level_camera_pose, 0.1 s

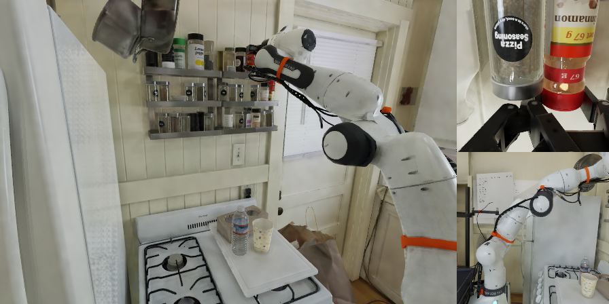R 105 -215 1094, -46 -6 88, -89 1 -46, 43. Camera 659, 0 23 97, 100 -1 0
R526446524454494588411501454043

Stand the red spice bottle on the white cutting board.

R527443522454489588411500454003
